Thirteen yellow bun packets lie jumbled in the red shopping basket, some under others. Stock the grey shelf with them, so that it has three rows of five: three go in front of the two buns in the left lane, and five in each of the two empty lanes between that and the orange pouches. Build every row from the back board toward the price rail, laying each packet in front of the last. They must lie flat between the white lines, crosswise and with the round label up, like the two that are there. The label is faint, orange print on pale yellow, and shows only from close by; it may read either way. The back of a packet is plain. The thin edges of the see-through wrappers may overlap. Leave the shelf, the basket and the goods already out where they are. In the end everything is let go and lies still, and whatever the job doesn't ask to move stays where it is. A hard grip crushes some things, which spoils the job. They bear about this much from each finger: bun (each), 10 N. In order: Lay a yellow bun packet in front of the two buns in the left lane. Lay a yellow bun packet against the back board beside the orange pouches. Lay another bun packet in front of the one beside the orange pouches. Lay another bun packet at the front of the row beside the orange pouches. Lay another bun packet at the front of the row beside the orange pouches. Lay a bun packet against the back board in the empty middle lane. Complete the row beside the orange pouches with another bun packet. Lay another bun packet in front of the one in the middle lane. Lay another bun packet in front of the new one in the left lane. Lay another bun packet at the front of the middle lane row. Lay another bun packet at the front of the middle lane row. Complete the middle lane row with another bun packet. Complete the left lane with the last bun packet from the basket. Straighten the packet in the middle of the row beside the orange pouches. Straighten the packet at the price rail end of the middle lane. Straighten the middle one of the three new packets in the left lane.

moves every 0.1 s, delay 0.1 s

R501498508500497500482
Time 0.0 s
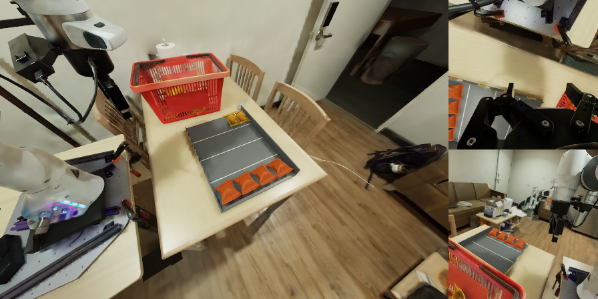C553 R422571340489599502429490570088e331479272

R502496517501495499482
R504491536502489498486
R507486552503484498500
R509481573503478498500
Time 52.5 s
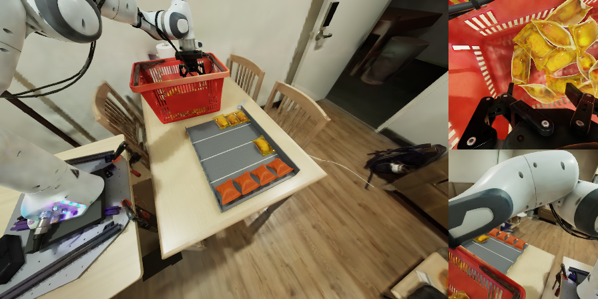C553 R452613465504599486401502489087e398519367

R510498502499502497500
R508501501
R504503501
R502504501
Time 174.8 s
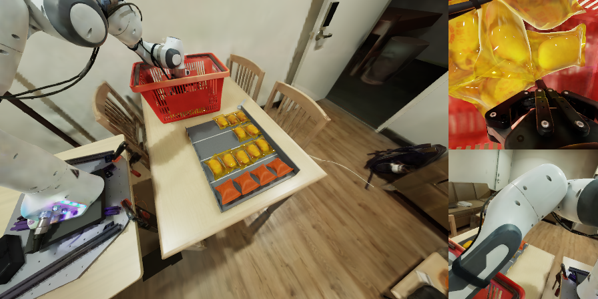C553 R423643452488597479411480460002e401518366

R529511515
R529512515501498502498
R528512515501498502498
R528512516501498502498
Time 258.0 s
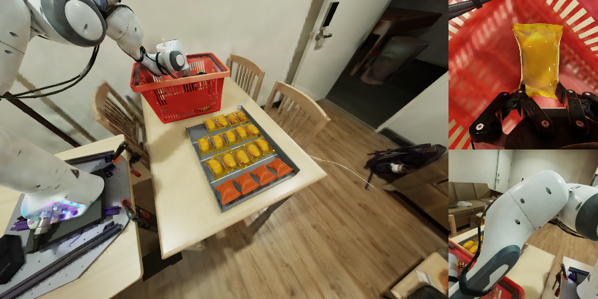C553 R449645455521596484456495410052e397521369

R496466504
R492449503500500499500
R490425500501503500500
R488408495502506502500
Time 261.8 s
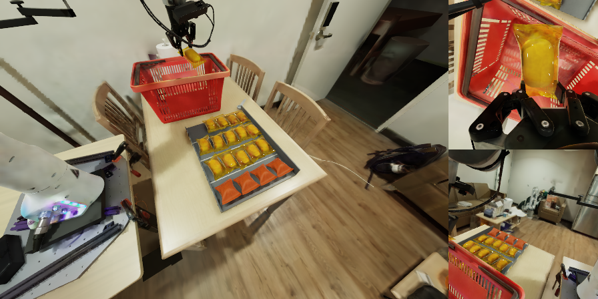C553 R453565445498597523429515431052e389478332

R512513403521509516500
R509527410524509518500
R502550433524509519500
R497568454524509519500
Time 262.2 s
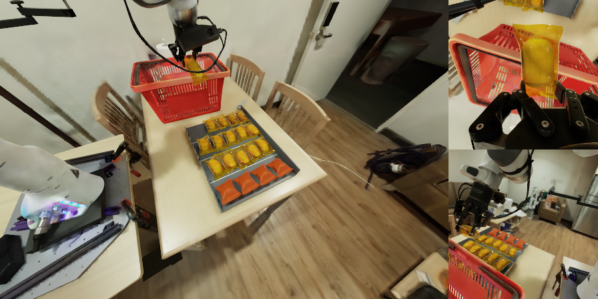C553 R460568419483587545418513444052e386471317

R491581479521508518500
R488588497519506517500
R489590508517504516500
R491589513516503516500
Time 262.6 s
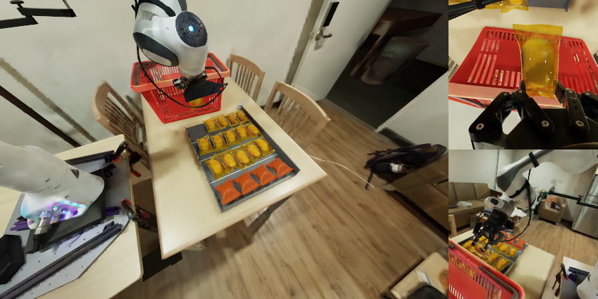C553 R458591410473570566410507456052e393474319

R495578514513501512500
R499566515511500508500
R503547516508498503500
R504533516507498500500
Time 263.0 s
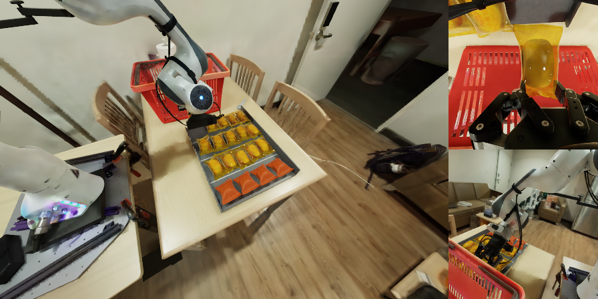C553 R454616410467560573408498461052e408485328

R504521515505497499500
R504515514505497499500
R504508511504497498500e513511501
R504503509504498498500e510508499
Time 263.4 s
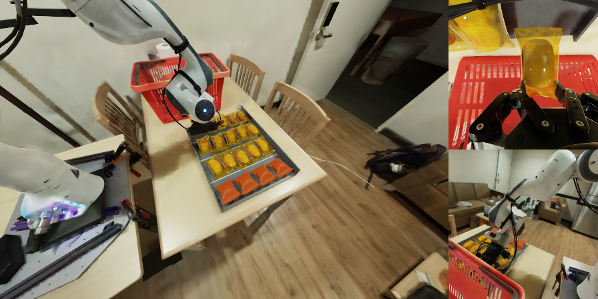C553 R454624413466558574408497460052e414491331

R504501506504498498500
R504501504503498497500
R506500500502498497500
R507500496502498497500
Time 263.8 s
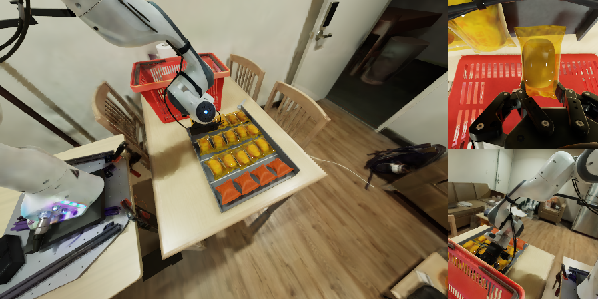C553 R454624414466557575408498460052e415492331

R509500490501498498500
R510500485
R511501479500498498500
R512503474499497497500
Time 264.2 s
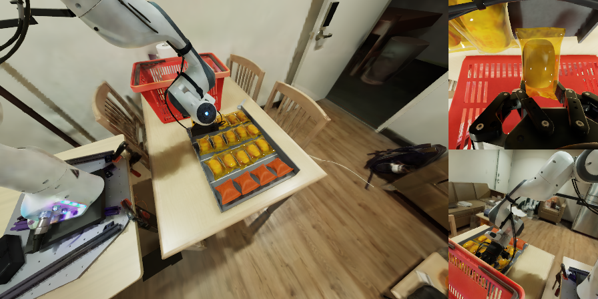C553 R456624412467556576408498461052e416492330

R514506468497497496500
R514509464495497496500
R514514462492497495500
R513519461490497494500
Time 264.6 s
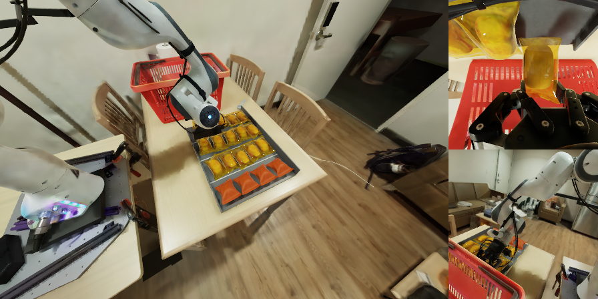C553 R459624407467557575408499461052e417492328

R512525462488497494500
R511529463486498493500
R509527471488499494500
R505523480490499496500
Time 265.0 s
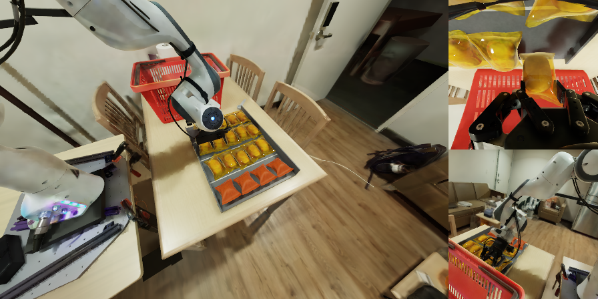C553 R463627399468562571409500459052e417491327

R502518489493499497500
R498515494494498498500
R497514496495498499500
R496512497495497499500
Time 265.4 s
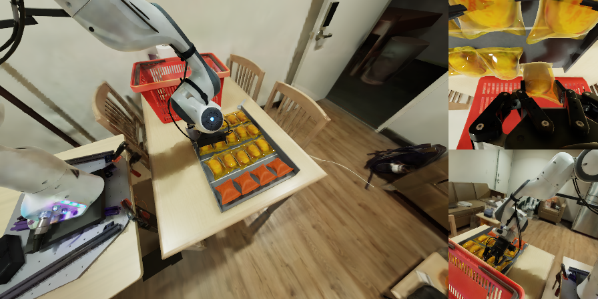C553 R466629394472567569408501461052e417491326

R495511498496497500500
R494510499497498500500
R494509499497498501500
R494508500498498501500
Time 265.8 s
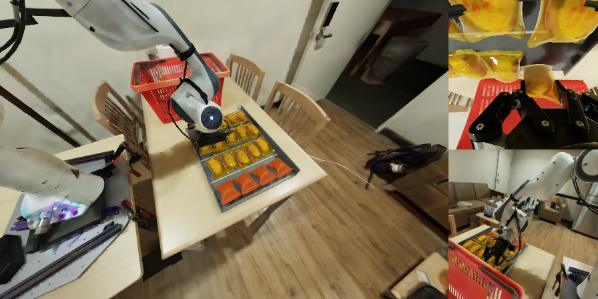C553 R466630394472568567408502460052e417491327

R494508500498498501500
R494507500498498501500
R494506501
R493505501
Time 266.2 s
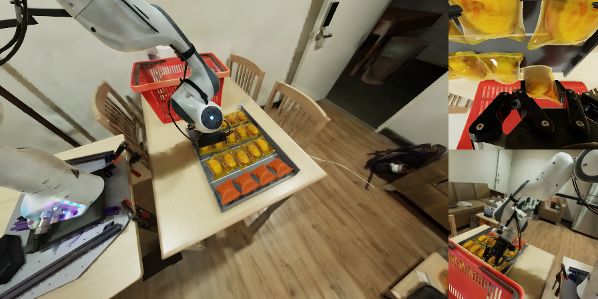C553 R466631394472569567408502460052e417491327

R493505501
R493505501
R493505501
R493505501
R493505501
R493505501
R493505501
R493496501
R493488501
R490488507
R487488513
R487495515
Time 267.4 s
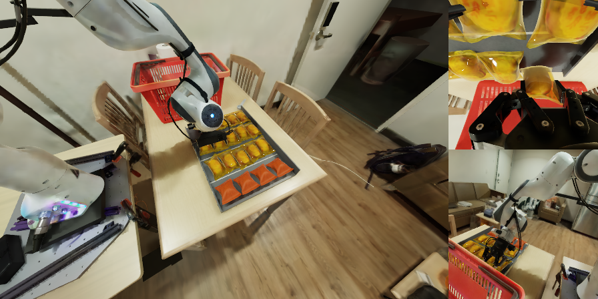C553 R465631394471570566409501459052e416491328

R488502514
R491502510500500501510
R493502507501500501510
R494501506501501501507
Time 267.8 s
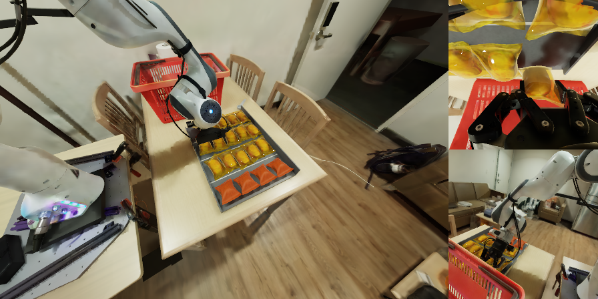C553 R463631397470571564409501458058e415491329

R498498504
R503493503502502500500
R505489503503503500500
R506489503503503500500
